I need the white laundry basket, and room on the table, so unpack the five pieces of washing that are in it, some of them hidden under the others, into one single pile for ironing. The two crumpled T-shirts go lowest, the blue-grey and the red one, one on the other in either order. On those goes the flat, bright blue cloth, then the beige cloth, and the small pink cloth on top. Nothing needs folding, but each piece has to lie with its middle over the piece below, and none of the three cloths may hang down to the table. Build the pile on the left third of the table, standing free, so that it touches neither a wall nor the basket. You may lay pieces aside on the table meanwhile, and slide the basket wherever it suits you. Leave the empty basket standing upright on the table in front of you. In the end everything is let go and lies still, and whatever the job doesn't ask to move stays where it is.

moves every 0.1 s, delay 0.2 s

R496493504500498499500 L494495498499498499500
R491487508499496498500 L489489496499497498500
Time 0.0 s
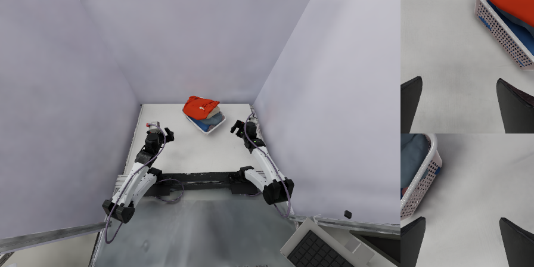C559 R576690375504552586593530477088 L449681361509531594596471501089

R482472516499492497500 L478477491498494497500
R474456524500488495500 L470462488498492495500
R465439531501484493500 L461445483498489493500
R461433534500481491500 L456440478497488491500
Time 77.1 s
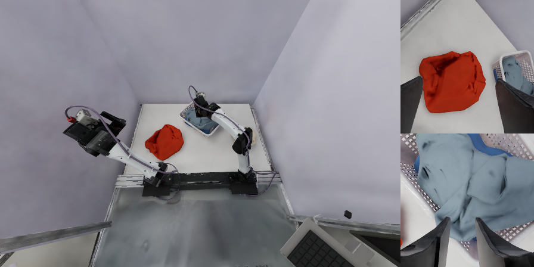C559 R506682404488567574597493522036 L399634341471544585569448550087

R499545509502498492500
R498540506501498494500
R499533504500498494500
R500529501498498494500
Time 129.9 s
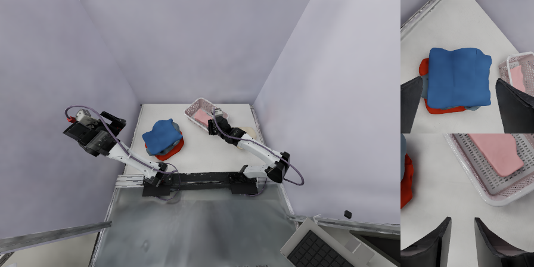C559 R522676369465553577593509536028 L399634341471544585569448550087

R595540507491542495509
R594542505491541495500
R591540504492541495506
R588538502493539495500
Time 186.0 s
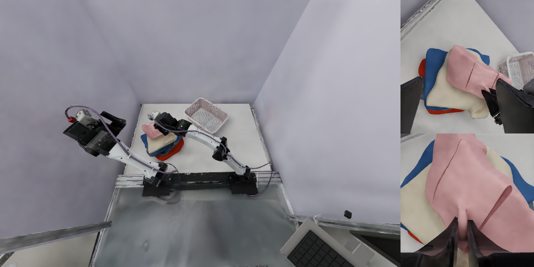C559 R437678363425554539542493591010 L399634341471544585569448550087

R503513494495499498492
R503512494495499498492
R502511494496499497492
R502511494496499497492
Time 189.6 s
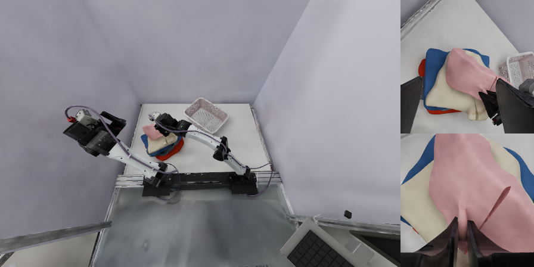C559 R438681361426557536542498591010 L399634341471544585569448550087

R501502500
R501502500
hold
R501502500499499500514
R501502500499499500514
R501501500499500500512
R497488502501500504500
R496478504503501506500
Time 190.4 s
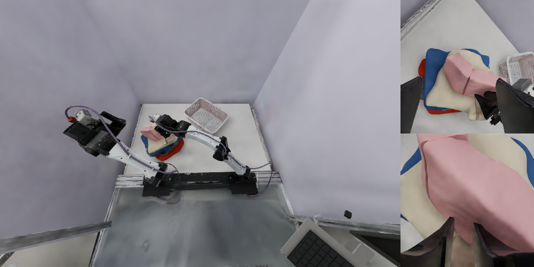C559 R439685361428560534542498591022 L399634341471544585569448550087

R496477505503501506500
R496477505503501506500
R497470505503502507500
R499464504503502508500
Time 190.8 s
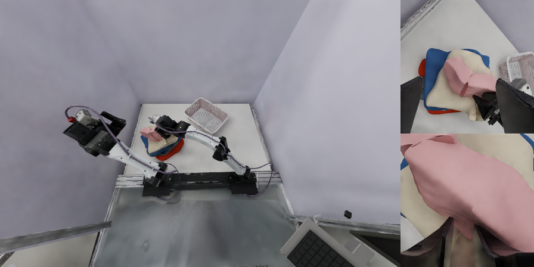C559 R439687360429563533541498591023 L399634341471544585569448550087

R501460503504503509500
R503460502503503508500
R511455499503504508500
R517443496503505508500
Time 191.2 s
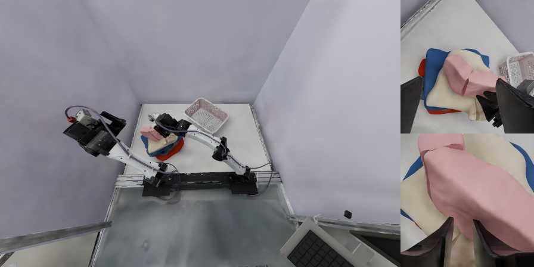C559 R439681360427559534541498591023 L399634341471544585569448550087

R533436489503507508500
R548426483503508508500
R568424479504509508505
R576420482505510511505
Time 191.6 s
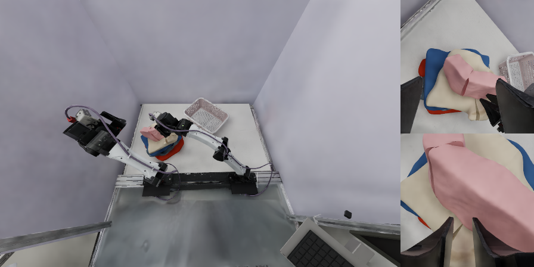C559 R443678357428561534542500591023 L399634341471544585569448550087

R582438490505511510521
R581456499505511509517
R581476507504511507530
R582486514504511505519
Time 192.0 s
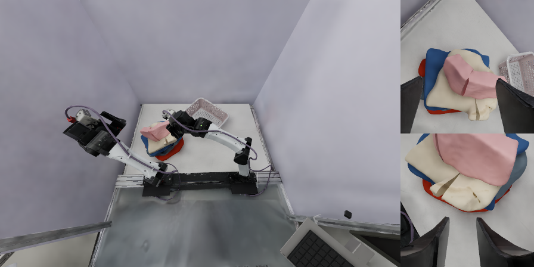C559 R463662349429560537546500589033 L399634341471544585569448550087

R578487515504510506527
R572484511505508506515
R559483507505505506519
R548486505505503505510
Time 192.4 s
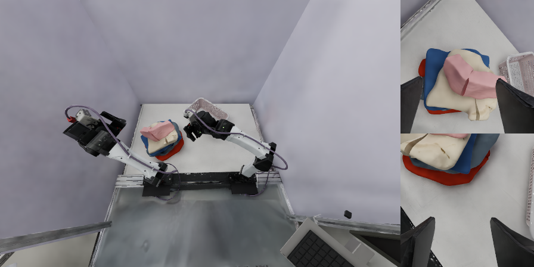C559 R493661350434560544556501583071 L399634341471544585569448550087

R533491504505501503510
R524497503504500501500
R514498503503500501500
R509498503503500501500
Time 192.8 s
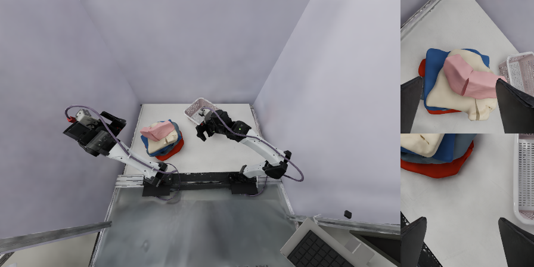C559 R507657351433556549560502580087 L399634341471544585569448550087

R507496503503500501500
R506495503504500501500
R507494503504500501500
R507494503504501501500
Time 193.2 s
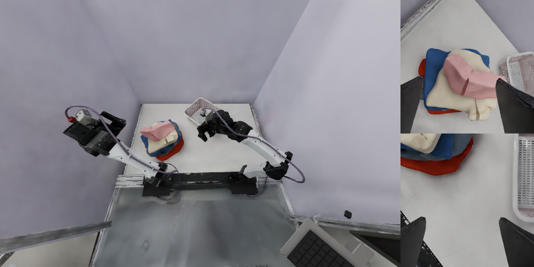C559 R509658351433557548559502580088 L399634341471544585569448550087

R506494503504501501500
R503494502503500501500
R500496503
R498499503
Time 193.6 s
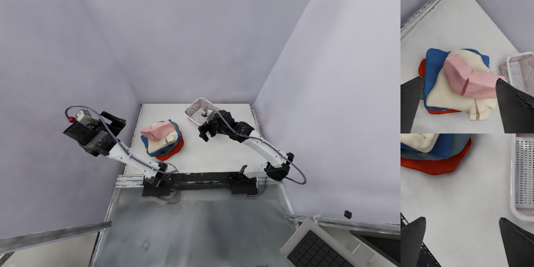C559 R510657351433556549559501581088 L399634341471544585569448550087

R498499502
R497500502
R498500501
R498501501
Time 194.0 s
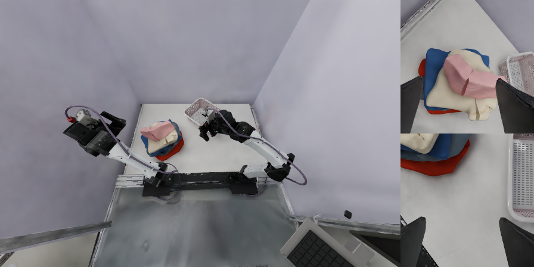C559 R511657352433555549559500581088 L399634341471544585569448550087

R499501500
R499501500
R499502500
hold
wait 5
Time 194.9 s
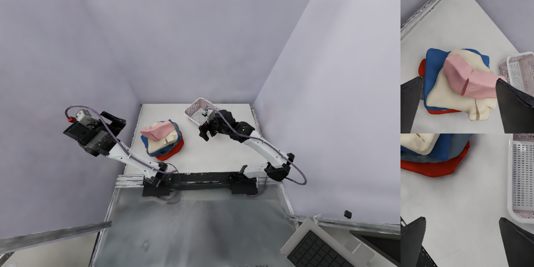C559 R510656352433555549559500581088 L399634341471544585569448550087

hold
L507506501497501501492
L513512503493502502492
L525524506486505505476
L531534506481504507482
L533543505476503509468
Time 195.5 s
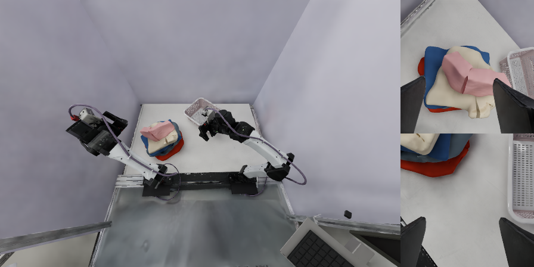C559 R510657352433555549559500581088 L402635342474546585573451548077

L529546503474499511480
L523548502473496513467
L520549502472494514480
L516550503472492515470
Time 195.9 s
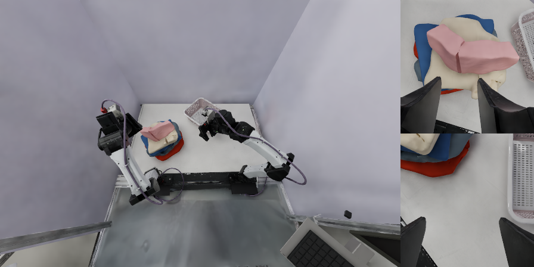C559 R510657352433555549559500581088 L420646347486561578586468540040

L514550506472492516482
L505548509478491514482
L498542510485491511495
L488535511493490508500
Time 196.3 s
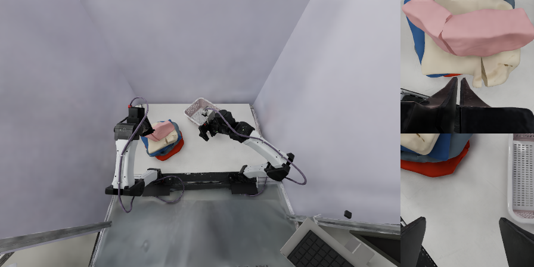C559 R510657352433555549559500581088 L431657349485576564591486538005

L487528516499492505500
L487526524502494504500
L487525528503495503500
L486518528503496503500
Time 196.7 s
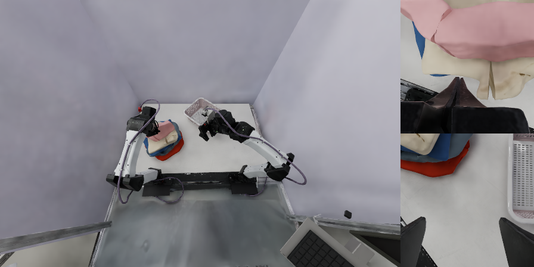C559 R510657352433555549559500581088 L432672353477584550591499542000

L486512526503497503500
L486507524503499503500
L486506522502499502500
L487506520
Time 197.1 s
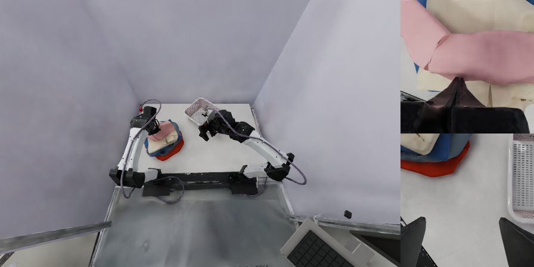C559 R510657352433555549559500581088 L430677359475583550589499546000

L487506519
L487504519
L486503519
L486504518
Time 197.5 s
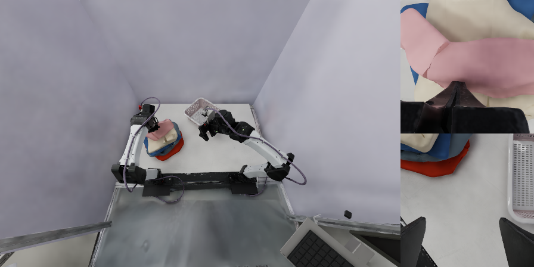C559 R510657352433555549559500581088 L427679366475582551589498546000

L486506517499500503500
L486508515499500503500
L486510513498499503500
L486512510497499503500
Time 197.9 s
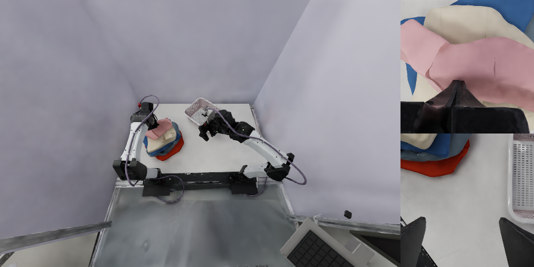C559 R510657352433555549559500581088 L425680371476581553589497546000

L489512510
L491511509
L492512507
L493515504
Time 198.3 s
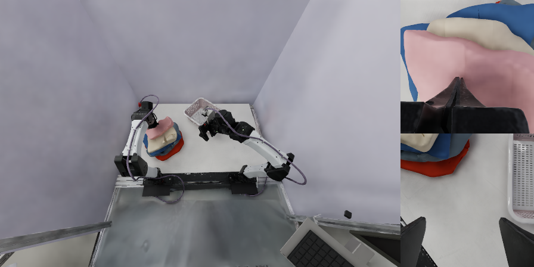C559 R510657352433555549559500581088 L423683374475582551589499546000

L494516502
L494512502
L495507502
L494503501
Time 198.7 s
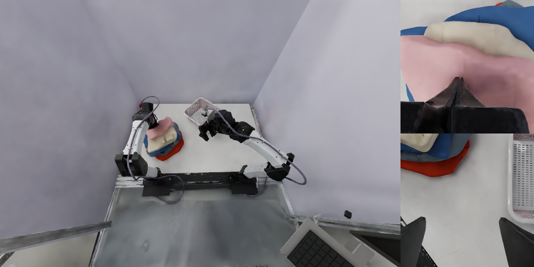C559 R510657352433555549559500581088 L423687375475582551589499546000

L494503501
L494504500
L494504500
L495504499
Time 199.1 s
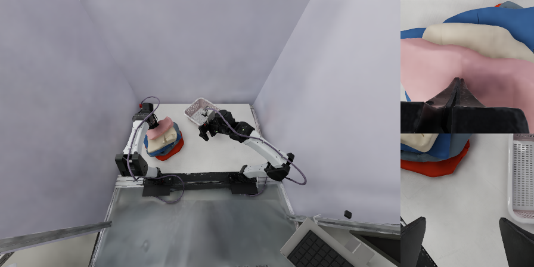C559 R510657352433555549559500581088 L423687376475582551589499546000

L496502499
L498501500
hold
hold
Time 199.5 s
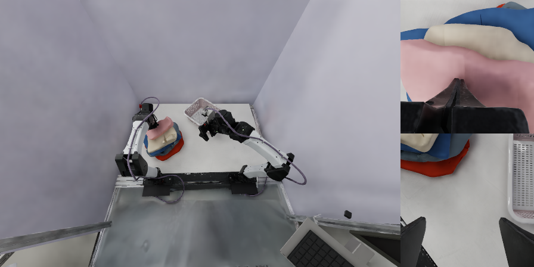C559 R510657352433555549559500581088 L422688376474582551589500546000

hold
L499492499502499500500
L500483498504498499500
L501473496507497498500
L502463495510496497500
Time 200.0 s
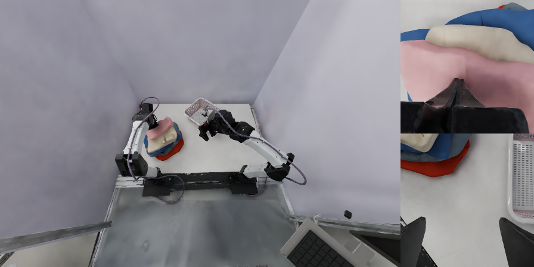C559 R510657352433555549559500581088 L421688376474582551589500546000

L500452491513495496514
L498446487515494494507
L491443477516493493518
L487443468517493491510
L482439458519493490530
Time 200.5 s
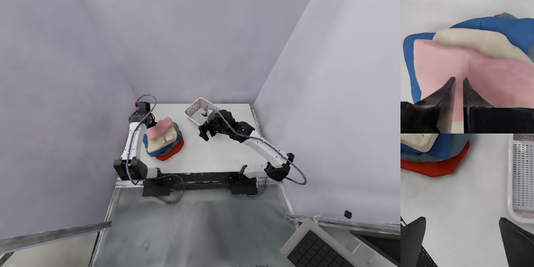C559 R510657352433555549559500581088 L420678374472577558587494549009

L481434453522494489521
L481431450523496488534
L483432450524498489521
L489438455522501489530
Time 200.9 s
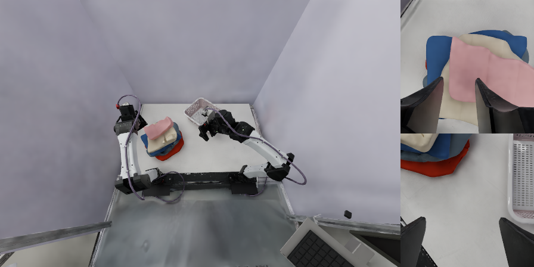C559 R510657352433555549559500581088 L409662362468566568578479558041

L495444460520505490517
L504453470517509491521
L511460478515511492511
L518472489512513493511
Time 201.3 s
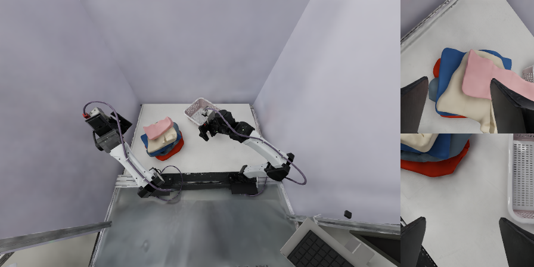C559 R510657352433555549559500581088 L396643346460552575567460563075

L521479495510513495500
L523485500507512496500
L522487503506511498500
L520488504505509499500
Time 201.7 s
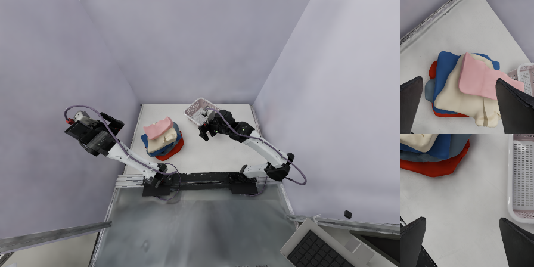C559 R510657352433555549559500581088 L394637340463547580565451558087

L517490503504507499500
L515491502503506499500
L514491502503506500500
L512492502503505500500
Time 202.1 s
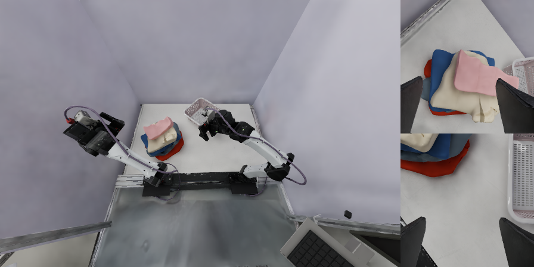C559 R510657352433555549559500581088 L396636340467546583567449554087

L508495501502503500500
L505498501
L503498500
L502498500
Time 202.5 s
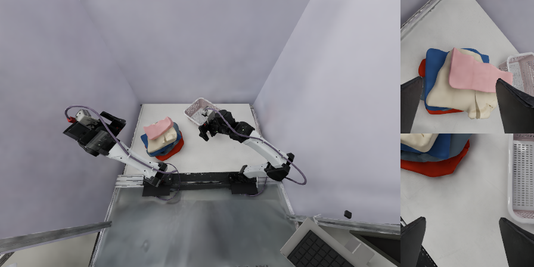C559 R510657352433555549559500581088 L399634341471544585569448550087

hold
hold
hold
hold
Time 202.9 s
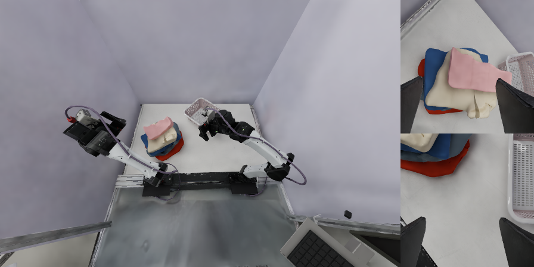C559 R510657352433555549559500581088 L399634341471544585569448550087

hold
hold
hold
L498501500
L498501500
L498501500
L498501500
L498501500
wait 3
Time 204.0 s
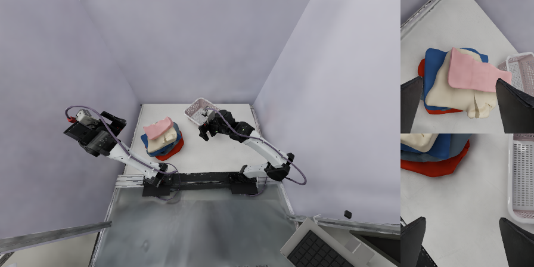C559 R510657352433555549559500581088 L399633341471544585569448550087

hold
hold
hold
hold
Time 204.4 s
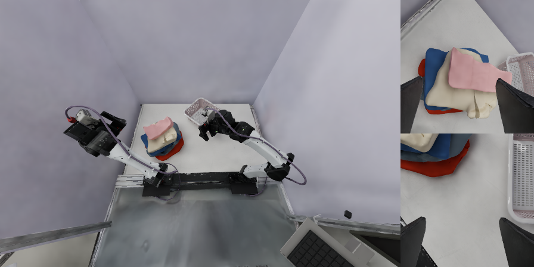C559 R510657352433555549559500581088 L399634341470544585569448551087

done
